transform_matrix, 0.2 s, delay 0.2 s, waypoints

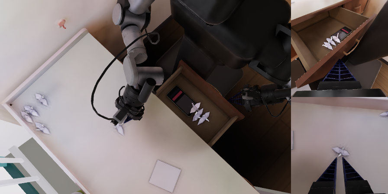R 419 -45 54, 58 9 -81, 15 -99 0, 19. L 6 226 -51, 56 -56 -61, -70 -71 0, 0. Camera 469 136 1250, -15 -15 -98, -70 72 0
right matrix: 0.797 0.155 0.584 0.419 0.123 -0.988 0.094 -0.045 0.591 -0.003 -0.806 0.054; gripper: 0.019
left matrix: 0.431 -0.704 0.564 0.006 -0.431 -0.710 -0.557 0.226 0.793 -0.003 -0.610 -0.051; gripper: 0.000

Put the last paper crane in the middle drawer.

right matrix: 0.799 0.154 0.581 0.427 0.123 -0.988 0.093 -0.044 0.588 -0.003 -0.809 0.042; gripper: 0.020
left matrix: 0.430 -0.705 0.564 0.007 -0.432 -0.709 -0.557 0.227 0.793 -0.004 -0.610 -0.051
